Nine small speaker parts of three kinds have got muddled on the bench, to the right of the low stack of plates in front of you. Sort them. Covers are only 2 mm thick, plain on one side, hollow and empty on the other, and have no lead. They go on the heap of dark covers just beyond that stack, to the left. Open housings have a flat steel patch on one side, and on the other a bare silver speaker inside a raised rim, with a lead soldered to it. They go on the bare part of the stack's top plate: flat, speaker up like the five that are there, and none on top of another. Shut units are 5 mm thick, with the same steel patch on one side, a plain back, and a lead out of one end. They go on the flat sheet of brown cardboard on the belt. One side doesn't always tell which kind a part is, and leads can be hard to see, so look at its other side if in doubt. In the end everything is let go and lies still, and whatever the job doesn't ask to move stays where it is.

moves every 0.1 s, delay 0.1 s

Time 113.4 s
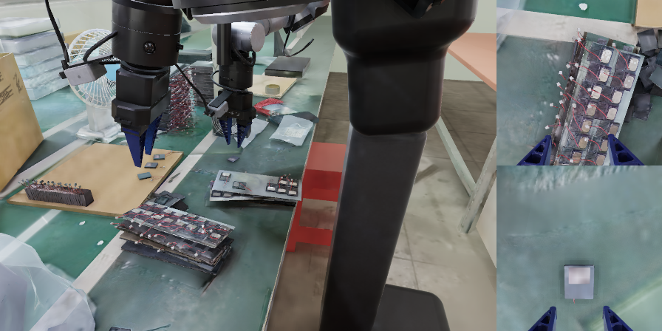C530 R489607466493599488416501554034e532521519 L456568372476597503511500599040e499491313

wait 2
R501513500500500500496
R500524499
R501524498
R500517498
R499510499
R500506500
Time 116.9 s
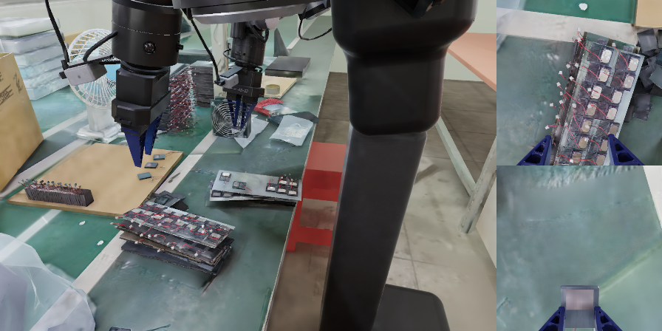C530 R492593469485595472416502554022e545512532 L457568373478597505512497599040e499490312

R494478485492500501490 L500494504507500497500
R494478486493500501490 L501494504507500496500
R495473481491501501490 L503492508510500495500
R492468478490501502490 L502491507511499495500
R495481487494500501490 L501495503506499497500
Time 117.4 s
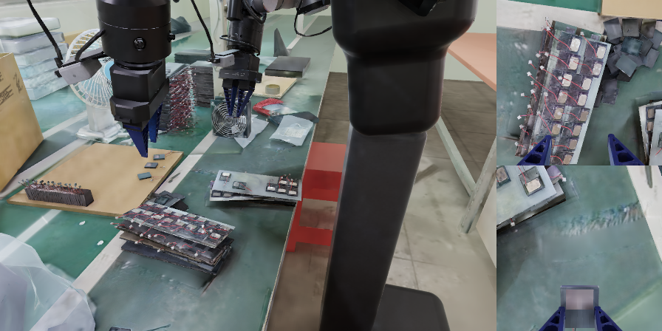C530 R489580459483589458416510554022e545510532 L458564377486597522511479597040e503487310

R495481487493500501490 L500495503506500497500
R495475483491500500490 L503492508510501495500
R492469481490501501490 L502491507511499495500
R494481488494501501490 L500495503506499497500
R495481487494500501490 L501495503506500497500
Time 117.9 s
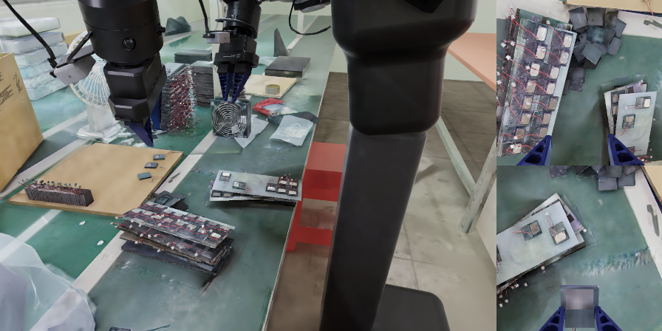C530 R486569452482582446417516553022e545508533 L459561379493593535509466593040e506485308

R495475481491500501490 L503493507509500495500
R492468478489501502490e497505497 L502492507511499494500
R495481487493500501490e499506497 L500495504507499497500
R497481486493500500490 L500495504506499497500
R496476482491501500490 L503492507509500495500
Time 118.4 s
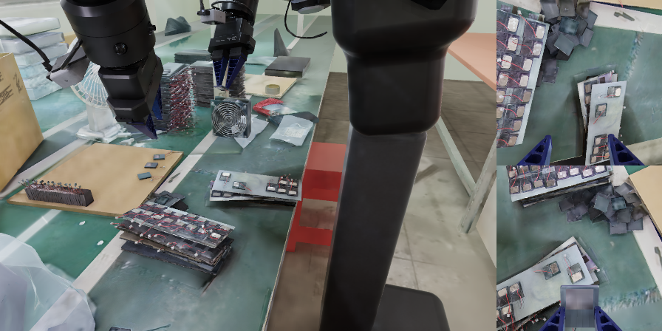C530 R484558443481574435417522550022e544509532 L461557383500587549506451587040e507485307

R493469478489501501490 L503491507511500494500
R495481487494500501490 L502496504507500497500
R494481487494500501490 L501496505506500497500
R494475482491501500490 L503492508509500495500e501513499
R493469478489501501490 L503491508511500494500
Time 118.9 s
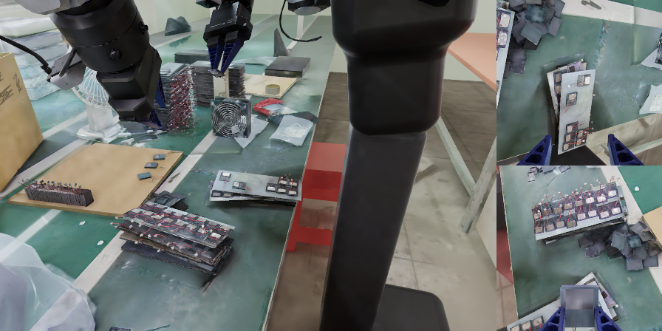C530 R481545435479563425417529547022e541510530 L463554386507578562502438578040e508488306

R495481486493500501490 L502495504507500496500
R495481486493500500490 L501495504507500496500
R494475481491501500490 L503492508510500495500
R493469477489501501490 L503492508511500494500
R496481485493500501490e494508493 L502495504506500497500
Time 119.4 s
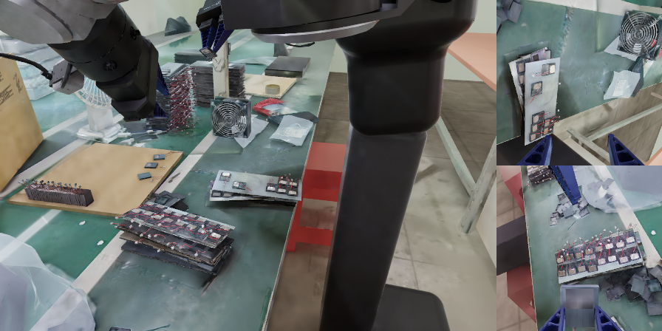C530 R479533425478550416417535543022e538512528 L465550390514566574496426567040e508494307

R495483485493500501490e493509491 L502495505507499497500
R493479479491501500490 L503492507510500495500
R492473475489501500490 L504492507511500494500
R495483485494500501490 L501495505506500497500
R498494495 L503493507509500495500
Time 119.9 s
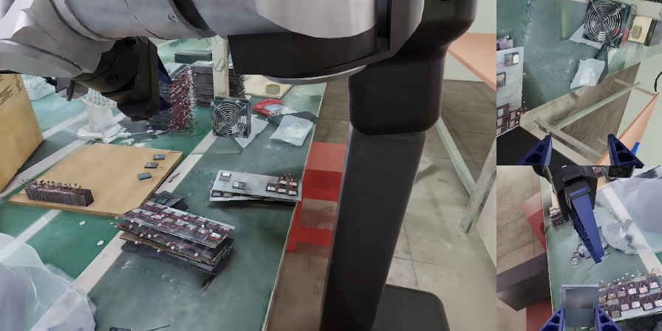C530 R476523416477538410417540538022e534515524 L466547393518554582491418556040e508500307

L505488511515500492500
L505487512517500491500
L505486511516500491500
L505486511517500491500
L505487511517500491500e502530511
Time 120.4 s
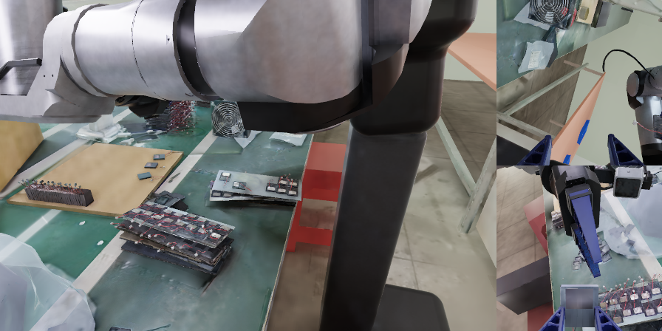C530 R476523416477538410416539538022e534515523 L469540399525525594478408531040e508511311

L505487512517500491500
L505485512517500491500
L505486511517500492500
L505487511517500492500
L505489511515500492500
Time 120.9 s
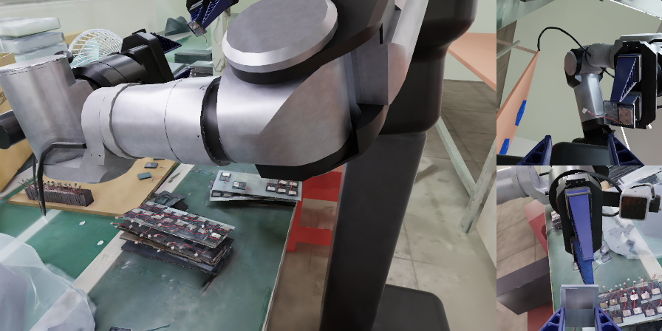C530 R476523416477538410416539538022e534515523 L472532405526492596464407502040e510523316

L505491509513501493500
L504492507510501494500
L502496504506500497500
L501496503505500497500e505512508
L502495504506500497500e506514510
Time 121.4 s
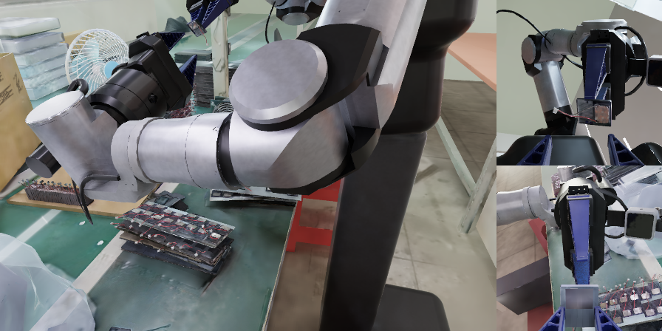C530 R476523416477538410416539538022e534515523 L473529408526474593455411488040e511531322

L502494504506500497500
L502495504506500497500
L502495504506500496500
L502496503505500497500
L501499502
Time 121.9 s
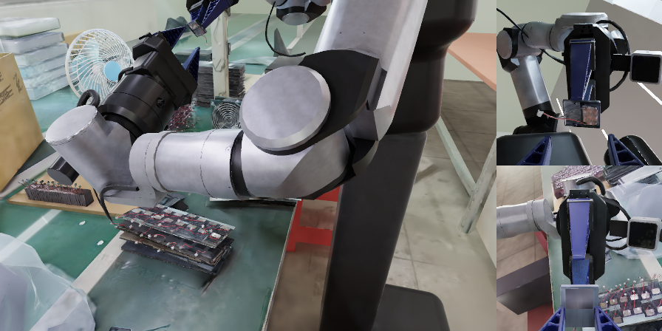C530 R476523416477538410417539538022e534515523 L474526410524464590451416479040e513536325

L501500501e502505504
hold
hold
hold
hold
